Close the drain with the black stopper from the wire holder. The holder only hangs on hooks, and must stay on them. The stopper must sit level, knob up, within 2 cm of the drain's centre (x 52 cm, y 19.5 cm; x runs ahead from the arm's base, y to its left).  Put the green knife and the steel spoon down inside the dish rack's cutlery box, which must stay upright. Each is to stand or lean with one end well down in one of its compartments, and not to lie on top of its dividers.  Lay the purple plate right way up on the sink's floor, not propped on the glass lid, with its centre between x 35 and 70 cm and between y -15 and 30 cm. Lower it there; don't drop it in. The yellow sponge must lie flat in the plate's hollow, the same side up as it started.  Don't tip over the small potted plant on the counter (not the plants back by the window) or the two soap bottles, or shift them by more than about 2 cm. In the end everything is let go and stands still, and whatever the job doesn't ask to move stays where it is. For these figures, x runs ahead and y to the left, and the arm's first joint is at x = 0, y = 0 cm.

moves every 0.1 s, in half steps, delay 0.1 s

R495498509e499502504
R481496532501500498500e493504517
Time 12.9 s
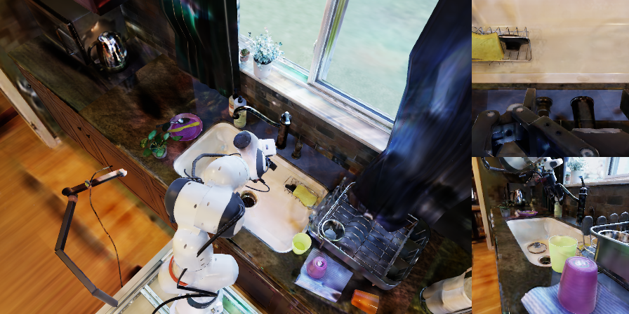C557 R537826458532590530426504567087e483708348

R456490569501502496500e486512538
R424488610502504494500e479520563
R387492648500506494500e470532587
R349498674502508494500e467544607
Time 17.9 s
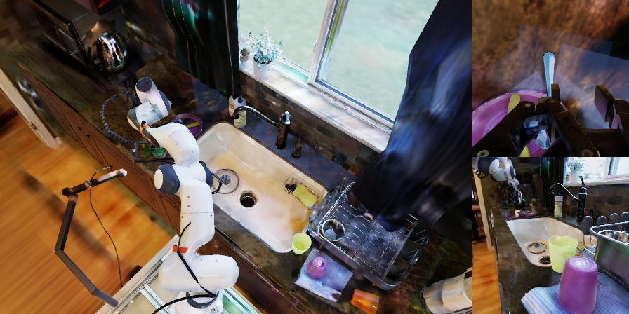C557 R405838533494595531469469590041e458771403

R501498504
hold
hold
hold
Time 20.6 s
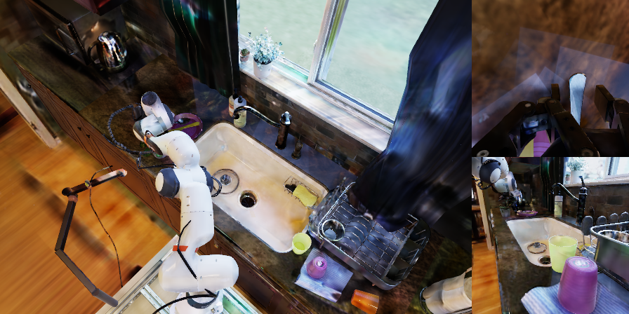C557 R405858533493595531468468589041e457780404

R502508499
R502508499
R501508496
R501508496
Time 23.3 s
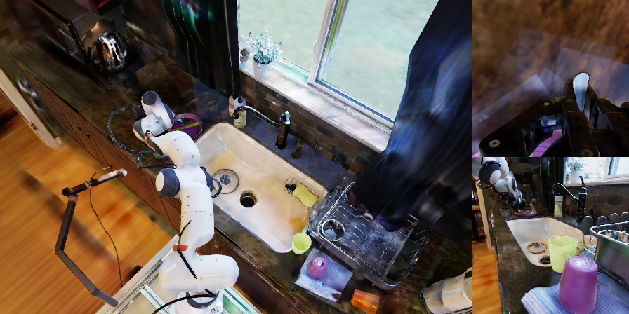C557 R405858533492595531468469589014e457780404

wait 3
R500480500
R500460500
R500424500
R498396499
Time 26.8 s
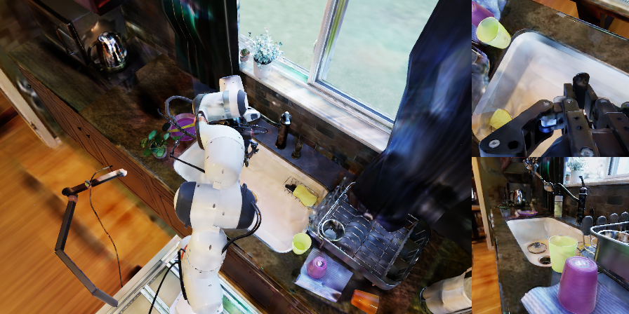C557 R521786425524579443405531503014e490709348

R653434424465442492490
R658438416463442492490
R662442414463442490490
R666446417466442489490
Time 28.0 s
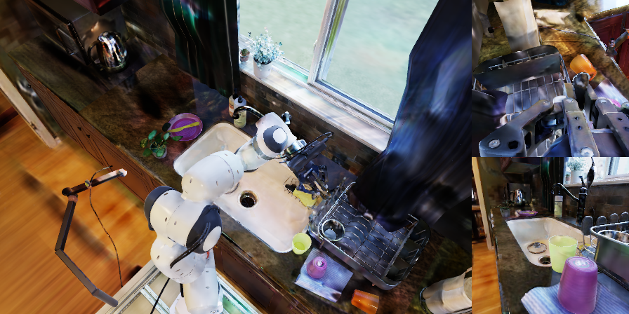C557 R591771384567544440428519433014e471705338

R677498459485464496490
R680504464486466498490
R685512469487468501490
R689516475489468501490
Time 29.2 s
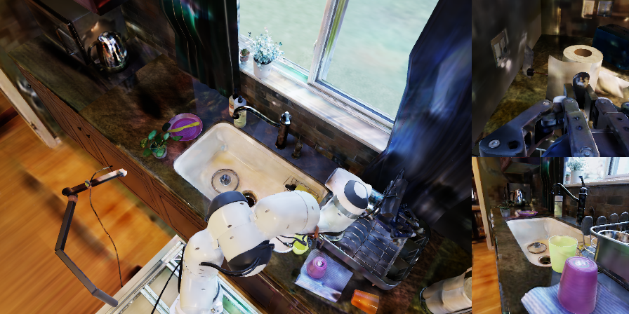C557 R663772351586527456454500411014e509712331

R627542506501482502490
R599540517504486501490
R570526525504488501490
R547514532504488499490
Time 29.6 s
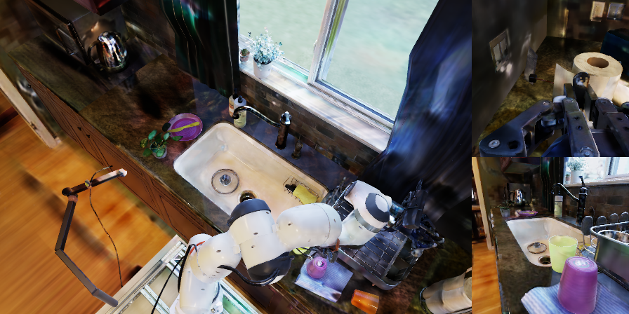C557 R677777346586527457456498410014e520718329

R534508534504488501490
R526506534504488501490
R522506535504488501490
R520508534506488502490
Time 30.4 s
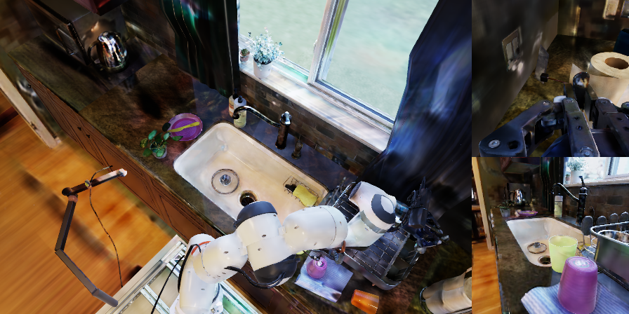C557 R681779350588528462461500408014e524721329

hold
hold
R496496499
R497498497
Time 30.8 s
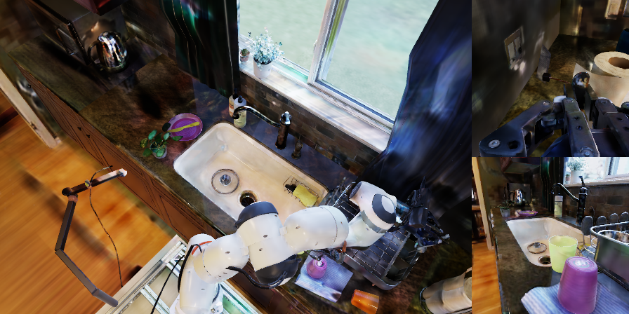C557 R681778351588528462461500408014e525721329

R497498497
R497498497
R497498497
R497498497
R497498497
R497498497
R497498497
R497498497
R497498497
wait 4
R496502499
R496520501
R496536501
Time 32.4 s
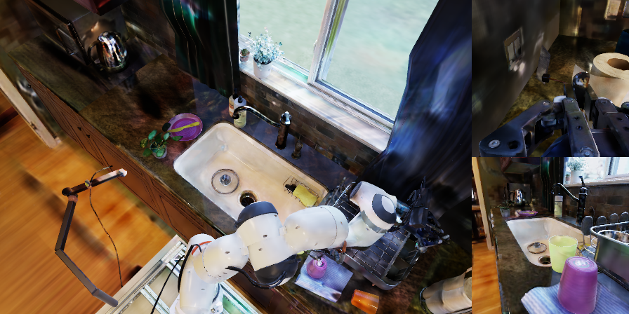C557 R681779351588528462461499408014e525721329

R495562503
R497580503
R500592506
R502598507503504497490
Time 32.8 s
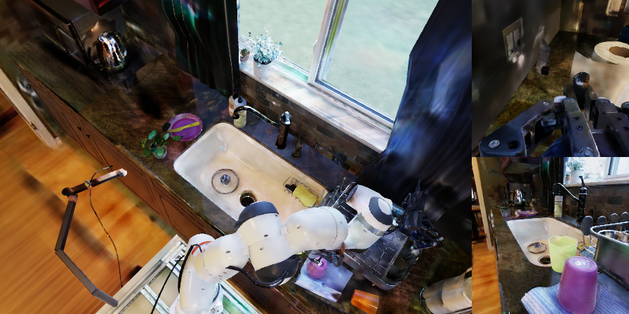C557 R679789351588529463462498407014e527723329

R504596507504504495490
R504592507504504495490
R507574506504502495490
R507558504504502495490
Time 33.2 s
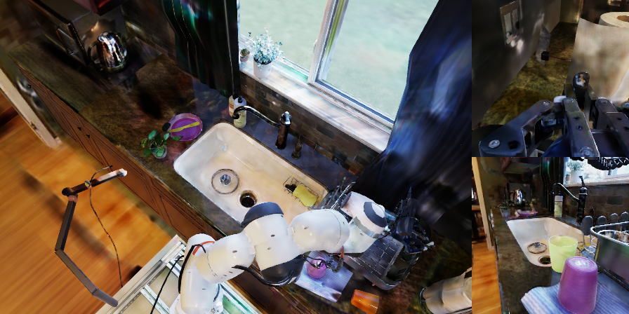C557 R678801351588529463462498408014e530725330

R510542503504504495490
R510532503504504495490
R509522505504504495490
R511514505504502495490
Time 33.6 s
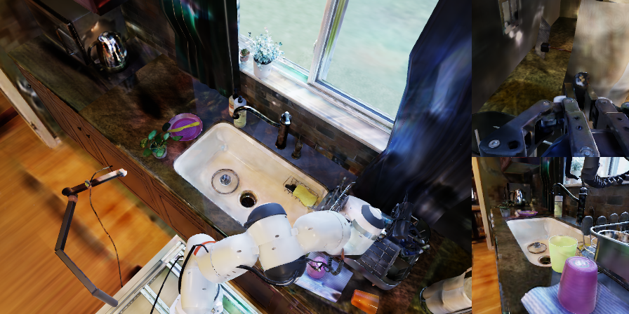C557 R678806351588529463462498408014e532727330

R511508505504502495490
R511506505504502495490
R509506505504502495490
R509506505504502495490
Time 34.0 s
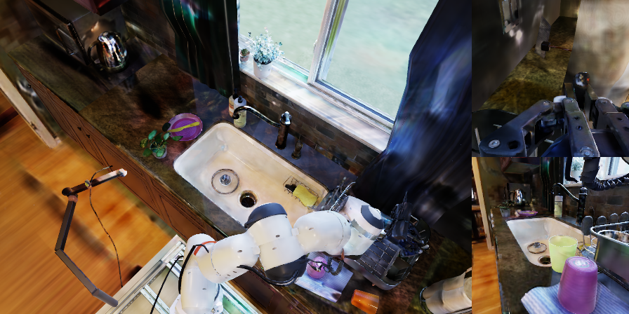C557 R678807351588529463462498408014e532728331

R509506505
R510504503
R510502503
R508498500
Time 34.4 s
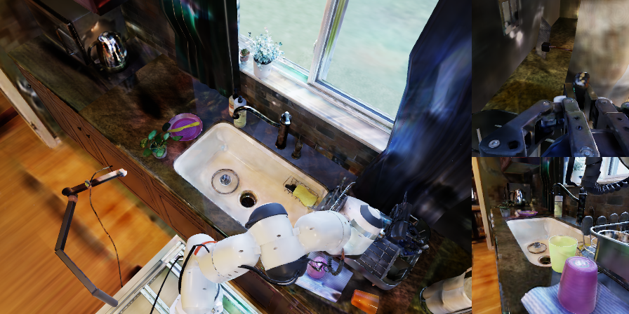C557 R679808352588528463461500408014e533728331

R504498499
hold
hold
R500498500500500500536
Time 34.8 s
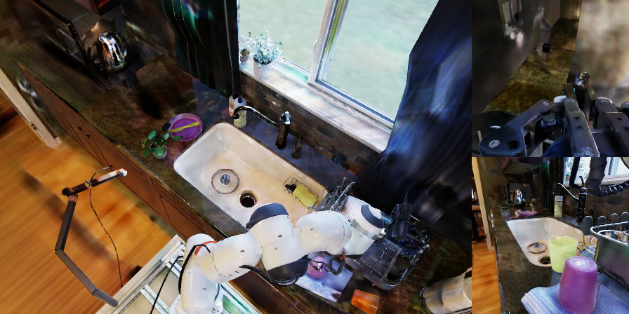C557 R679807352589527462461500408014e533729331

R500498500500500500536
R498500499500500500535
R498502499499500502526
R496504499499500502518
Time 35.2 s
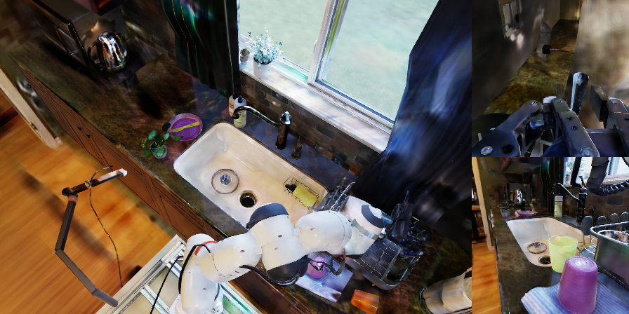C557 R680807352589527462461501408040e533729331

R496504499499500502509
R496504499
R496504499
R496502499
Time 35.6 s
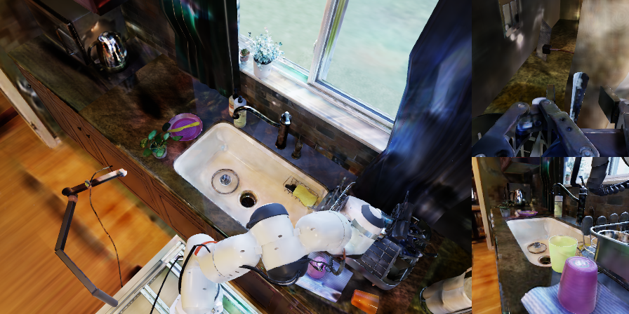C557 R679807352589527462461500408049e532728331

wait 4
R481490503
R464476505
R428456514
R395438519502504501500
R355438537510512501500
R325446550515522500500
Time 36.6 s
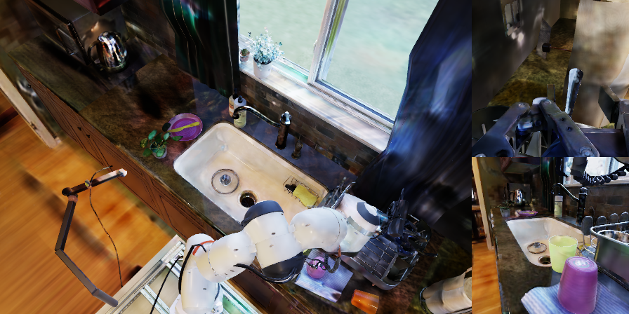C557 R671803355588529462460501408049e526723332

R305458561518528501500
R296468563523532500500
R297472561523534500500
R302472556523534498500
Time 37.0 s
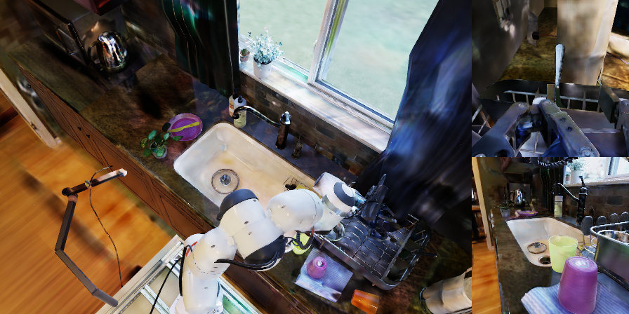C557 R645799367581535453448509415049e511714336

R307472553523534498500
R311472554526532497500
R314472557526534497500
R318474560526534497500
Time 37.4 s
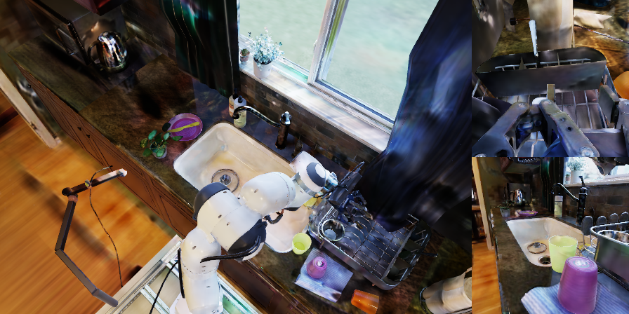C557 R617797377572542445434517427049e497709339

R321476565526534497500
R323480572527534499500
R328486577529536500500
R332488583530538498500
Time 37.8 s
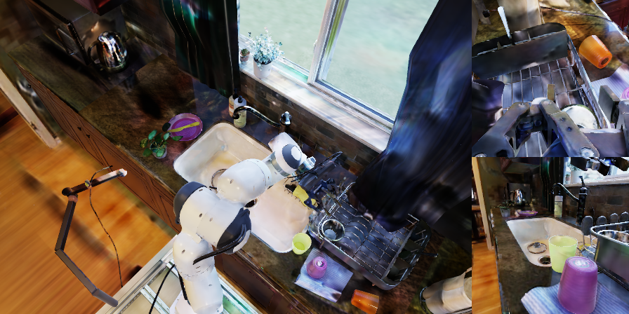C557 R587795389560551439421525444049e487707341

R338492591532540498500
R343496598533542501500
R347500605535544501500
R351506613534544503500
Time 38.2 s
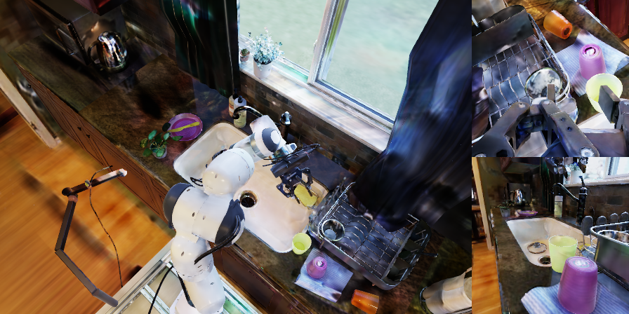C557 R562795401548561437412533464049e484707343

R353514620534546503500
R356520625534548505500
R357524629536550506500
R358526633536550506500
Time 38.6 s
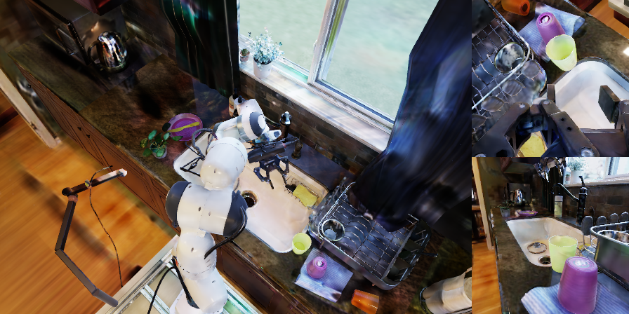C557 R542797415536571439408536486049e487709348

R359526636538550506505
R359526638535552508505
R359524638535552508505
R359524638535552508500
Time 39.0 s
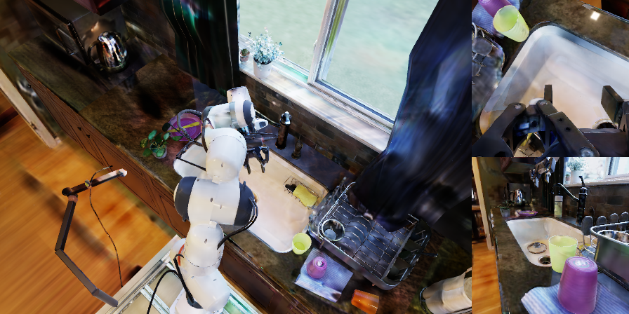C557 R521801433521582447407534515055e491712355

R358526640537552508500
R359530644540552507500
R362532647540550507500
R364532649537550508500
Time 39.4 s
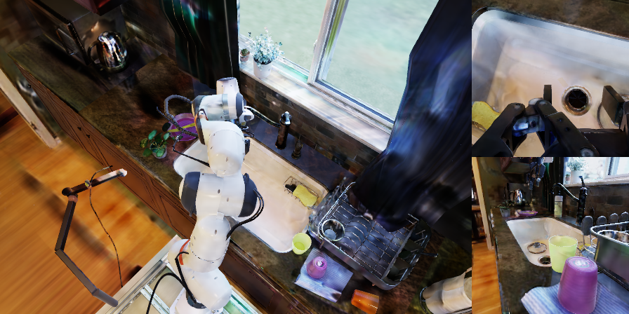C557 R497807453507592461414526544056e493716363

R367536652537548508500
R369538655535548508500
R374542658535546509500
R377544661533546509500
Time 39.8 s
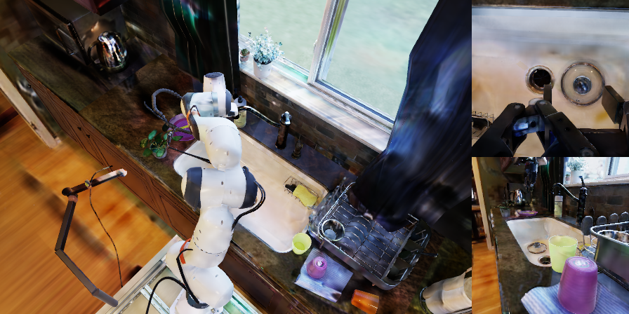C557 R480812470500597475424516563056e493721370

R384548665531544508500
R394552668529542506500
R403558675529540506500
R408562678528540504500
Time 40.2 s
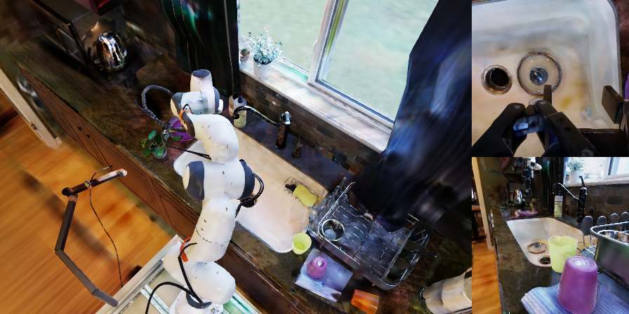C557 R462819490493599490437503578056e491730381

R414564678528538504500
R420564679526536503500
R432558664524532504500
R444554651520528503500
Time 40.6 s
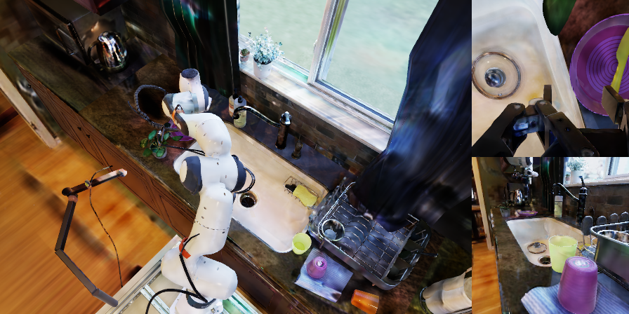C557 R448829511491600503450493586056e484744393

R464540623516524502500
R478530602514520502500
R495516571510514501500
R508506546506510500500
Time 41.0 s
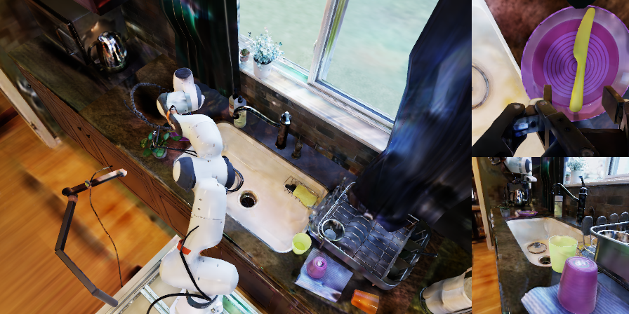C557 R441835524490599510457487589056e477757400

R515498529504508499500
R518496519502508499500
R517496513501506496500
R514498510501506496500
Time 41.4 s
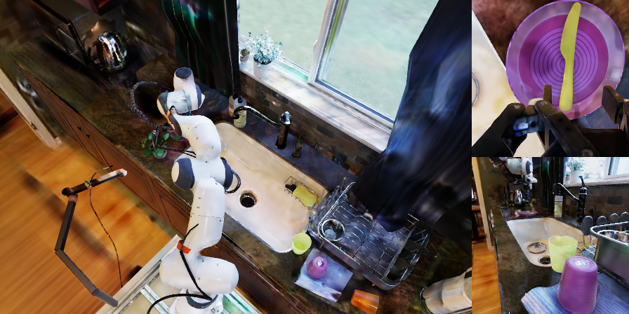C557 R441834527490599512459485590056e475761402

R511500507
R505502504
R504502501
hold
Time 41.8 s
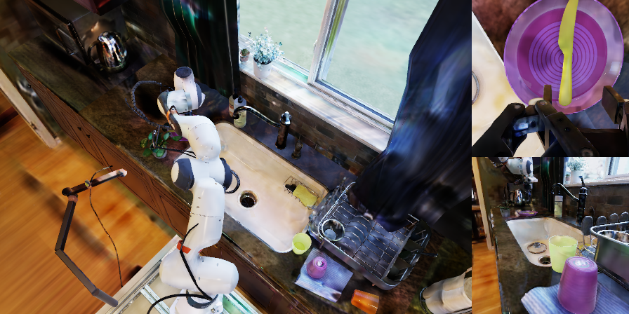C557 R442835528491599512460485590056e475762402

hold
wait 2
R485512494496498505500
R472524490495498509500
R445546483491496518490
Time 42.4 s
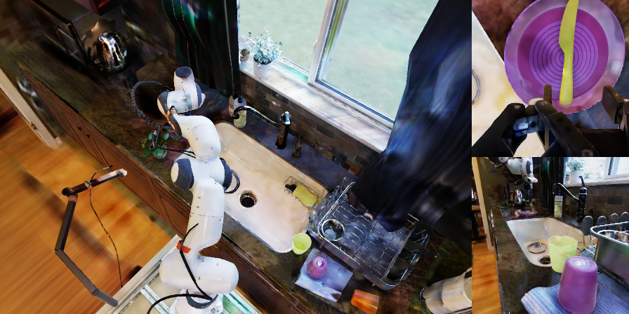C557 R442836528491599512460486591056e474763403

R421564476488494528490
R415576477490496530489
R420582482492496529500
R439576496496496524500
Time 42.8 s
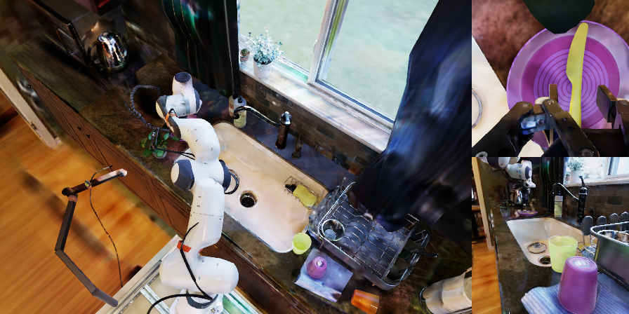C557 R433846523483598505460489591042e474767404

R453568504501496519500
R468548510504496516500
R475532514505498514500
R482512514505498512500
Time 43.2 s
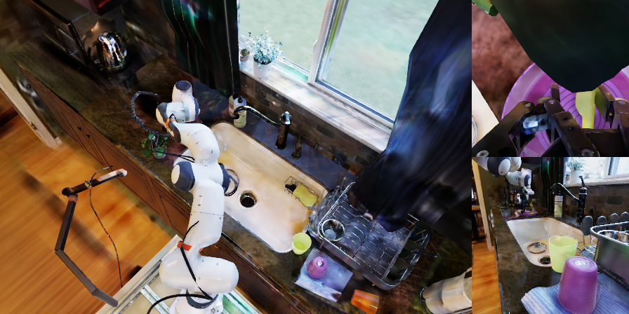C557 R429856523480598503460489591042e473773405

R483510508503496511500
R483510508503496511500
R484508506503496511500
R483502508504498509500
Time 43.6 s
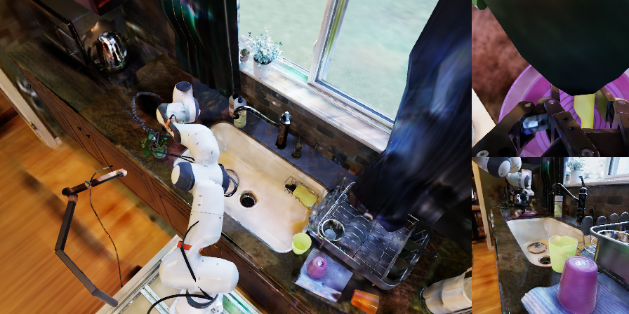C557 R429857523479598503460489591042e473774405

R483496510504498509500
R485494508504498509500
R490496506502498507500
R495498503
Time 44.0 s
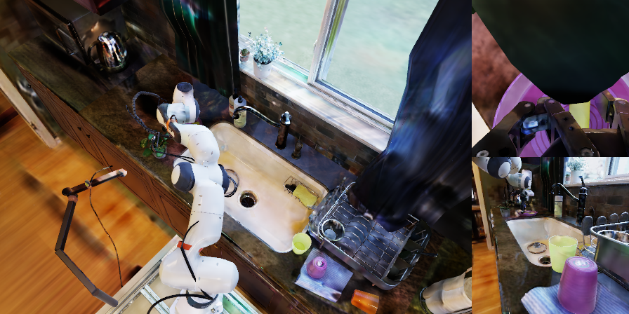C557 R427857524476597505460486590042e473775405

hold
hold
hold
hold
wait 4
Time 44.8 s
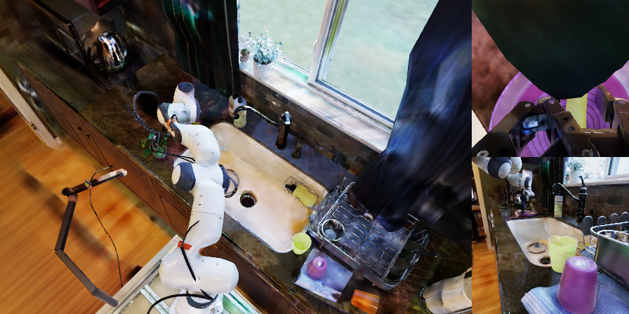C557 R427857524475597505460485590042e473775405

R501502498500500500460
R501502498500500500460
R501502498500500500461
R501500498500500500470
